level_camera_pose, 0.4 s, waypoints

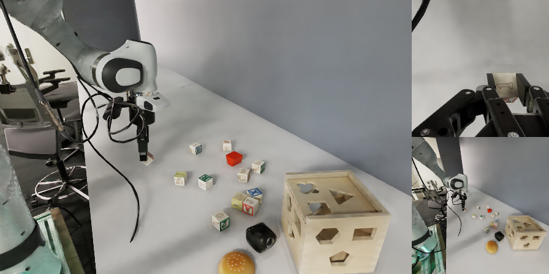R -225 412 733, -13 99 -3, -20 1 98, 30. Camera 471, -3 44 90, 100 6 0
R444603433487599497480501598030

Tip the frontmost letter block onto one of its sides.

R453604440520598500502500600000
